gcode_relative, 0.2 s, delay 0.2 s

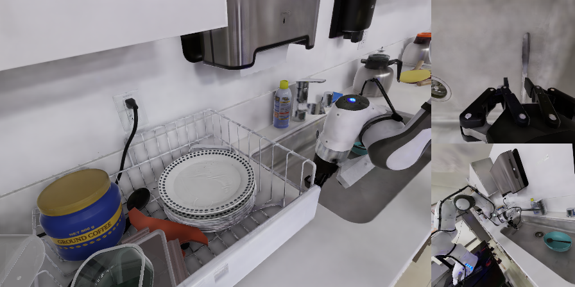R 603 29 -69, 18 -5 -98, 5 100 -4, 37. Camera 294 617 519, 70 -47 -54, -60 -80 -9

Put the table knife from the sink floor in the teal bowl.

G91 G1 X0.0 Y-1.1 Z0.0 A0.2 B-0.3 C-0.3 S36.9
